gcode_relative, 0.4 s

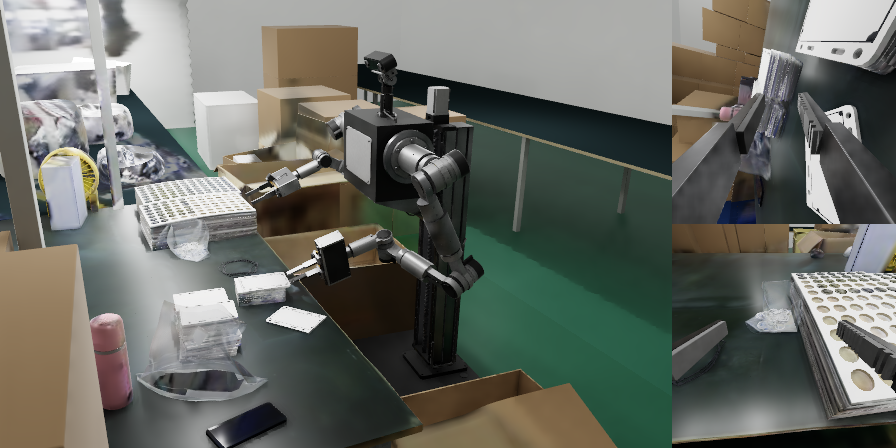R 440 -399 177, 93 0 -38, 1 -100 1, 92. L 433 151 100, 96 4 -27, -25 -28 -93, 27. Base. Camera 835 1760 868, -30 -89 -34, -95 32 0

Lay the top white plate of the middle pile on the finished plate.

T1 G91 G1 X4.4 Y-0.2 Z10.6 A0.0 B-2.1 C0.0 S92.0
T2 G91 G1 X-38.8 Y-44.8 Z22.5 A13.0 B-2.3 C-5.5 S26.3
